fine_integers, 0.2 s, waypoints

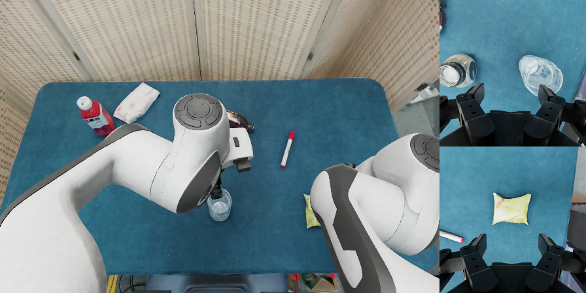R 332 -319 202, 0 0 -100, -100 -4 0, 70. L 384 8 227, 1 -4 -100, -97 -22 0, 73. Camera 187 -13 879, 39 1 -92, 2 -100 0
33222,-31930,20167,22646,-21726,-48,6993,38408,806,22744,24379,-19433,447,7250

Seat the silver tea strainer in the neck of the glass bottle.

33220,-31929,20164,22646,-21725,-49,7000,42838,2618,20868,26052,-17447,-63,3241
